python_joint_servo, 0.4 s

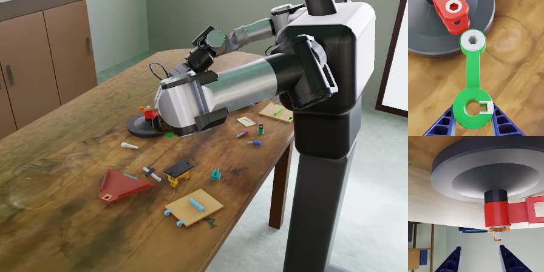R joints -68 -50 66 -71 -116 27 43, 570 -50 104, 44 64 -63, -82 57 1, 35. L joints -63 70 -77 -111 51 26 61, 443 97 63, 47 -53 -70, -75 -66 0, 32. Camera -241 1130 788, 40 -76 -51, -88 -47 0
right.servo_j([-1.180, -0.880, 1.145, -1.233, -2.026, 0.475, 0.757])
right.gripper.move(0.035)
left.servo_j([-1.097, 1.215, -1.336, -1.938, 0.890, 0.453, 1.062])
left.gripper.move(0.032)

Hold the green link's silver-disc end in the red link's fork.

right.gripper.move(0.036)
left.servo_j([-1.143, 1.202, -1.351, -1.912, 0.952, 0.465, 1.095])
left.gripper.move(0.000)
